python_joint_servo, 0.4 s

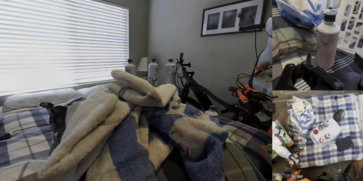R joints -77 49 -19 -108 66 83 16, 191 -438 148, 86 43 -28, 46 -89 2, 89. Camera 439 432 479, 30 -92 -24, -95 -31 1
arm.servo_j([-1.337, 0.856, -0.323, -1.879, 1.150, 1.447, 0.274])
arm.gripper.move(0.089)

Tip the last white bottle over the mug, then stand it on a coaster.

arm.servo_j([-1.203, 0.804, -0.264, -2.018, 1.269, 1.597, 0.263])
